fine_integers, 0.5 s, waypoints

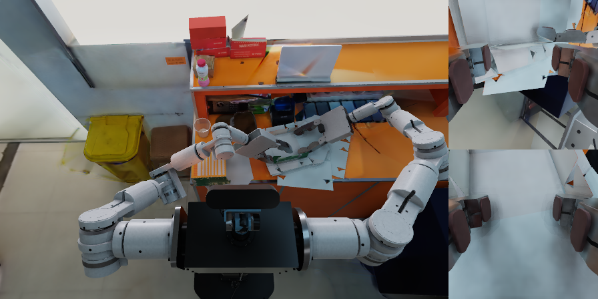R 574 -359 35, -2 67 -74, 100 3 0, 100. L 458 -231 114, 12 -65 -75, 14 -74 66, 102. Camera -125 28 1280, 47 2 -88, 0 -100 -2
57396,-35859,3523,-17623,-18122,-6777,10044,45772,-23053,11427,24145,2197,786,10200

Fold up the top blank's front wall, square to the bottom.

57399,-35861,3542,-17610,-18136,-6770,10029,46019,-24825,12249,24124,2205,811,10200
